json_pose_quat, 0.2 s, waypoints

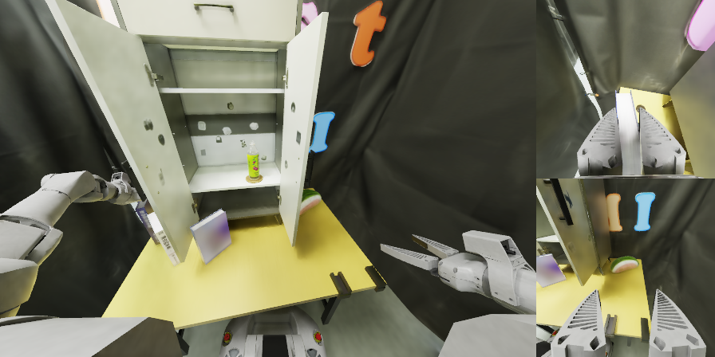R 194 -400 343, 84 22 -49, 25 -97 1, 119. L 543 682 256, 71 15 -69, 31 -95 10, 48. Base. Camera -115 24 765, 86 0 -50, 0 -100 0
{"right": {"position": [0.194, -0.400, 0.343], "rotation": [0.062, -0.856, -0.112, -0.501], "gripper": 0.119}, "left": {"position": [0.543, 0.682, 0.256], "rotation": [0.014, -0.904, -0.163, -0.396], "gripper": 0.048}, "base": [0.000, 0.000, 0.000]}

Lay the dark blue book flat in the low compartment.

{"right": {"rotation": [0.061, -0.856, -0.112, -0.501]}, "left": {"position": [0.535, 0.687, 0.255], "rotation": [0.017, -0.903, -0.167, -0.395], "gripper": 0.006}}
